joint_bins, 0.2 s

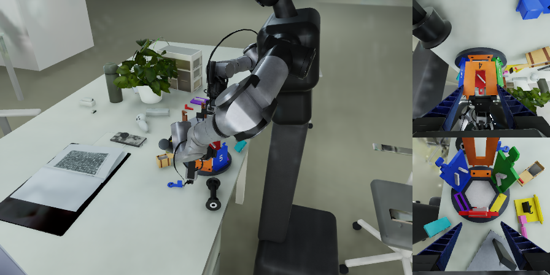R joints -40 -34 51 -109 -56 72 -121, 275 18 83, -4 50 -86, 100 9 1, 92. L joints -21 80 -52 -96 137 47 18, 260 216 107, 3 -71 -70, 100 3 0, 79. Camera -52 1177 834, 25 -80 -54, -96 -29 0

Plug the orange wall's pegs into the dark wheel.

128 128 128 128 128 128 128 229 128 123 127 133 128 128 130 159
